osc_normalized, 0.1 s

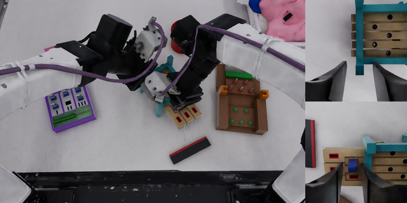R 249 -65 101, -31 46 -83, 86 52 -4, 29. L 337 30 100, 37 -56 -74, -83 -55 1, 43. Camera -3 6 699, 40 -1 -92, -1 -100 1

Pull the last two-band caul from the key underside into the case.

[0.000, 0.000, 0.000, 0.000, 0.000, 0.000, 0.46, 0.000, 0.000, 0.000, 0.000, 0.000, 0.000, 0.11]
